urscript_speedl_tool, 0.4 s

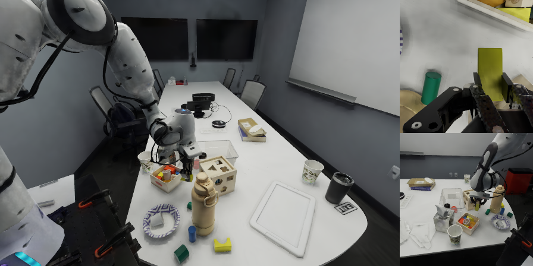R -56 558 600, 2 100 0, 26 -1 97, 29. Camera 657, 0 46 89, 100 0 0

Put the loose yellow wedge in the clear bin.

speedl(in_tool([0.000, 0.001, -0.001, 0.00, 0.00, 0.00]), a=5)
rq_move(255)
